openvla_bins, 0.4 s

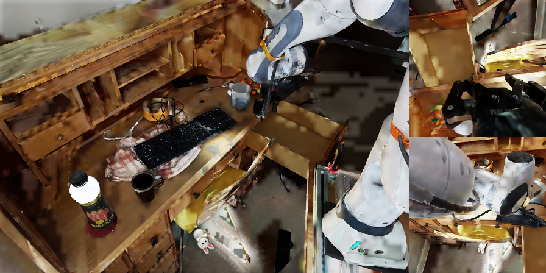R 248 -80 1004, 7 76 64, -75 47 -47, 88. Camera 750, 0 -71 -70

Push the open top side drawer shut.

166 130 134 131 123 129 255
